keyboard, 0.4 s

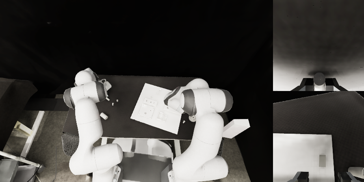R 394 1087 676, 14 90 40, 95 0 -31, 39. L -264 1133 726, 51 74 -43, 65 0 76, 14. Camera 1152, 1 82 57, 100 -1 0

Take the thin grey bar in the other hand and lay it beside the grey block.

R> d2 f4 x1 L> x14
